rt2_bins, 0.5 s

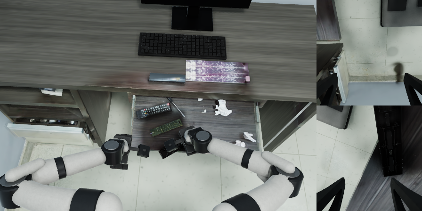R 384 -98 98, 0 -1 -100, 92 39 0, 62. L 303 171 156, 0 -1 -100, -100 3 0, 89. Camera -38 22 1282, 46 2 -89, 6 -100 1

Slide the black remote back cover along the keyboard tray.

0 149 150 108 129 127 155 74 128 128 128 128 128 128 3
